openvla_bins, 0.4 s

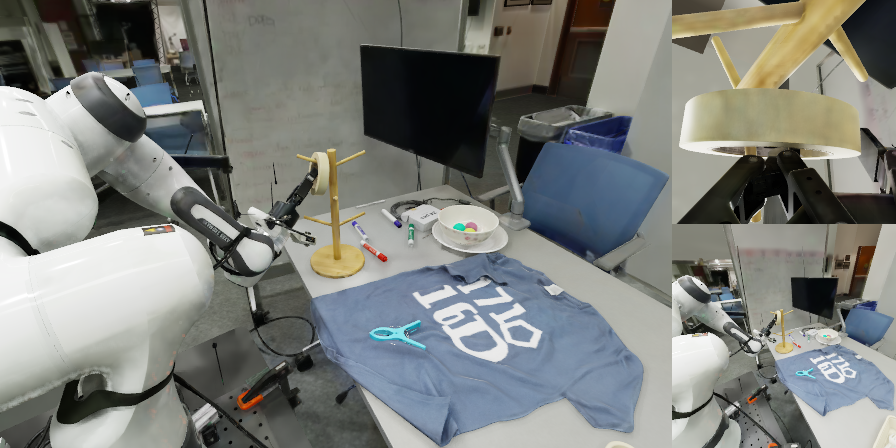R -65 -135 973, 53 -82 23, -29 8 95, 47. Camera 637, -5 -87 -50

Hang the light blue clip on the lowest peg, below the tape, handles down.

127 129 128 128 128 128 135
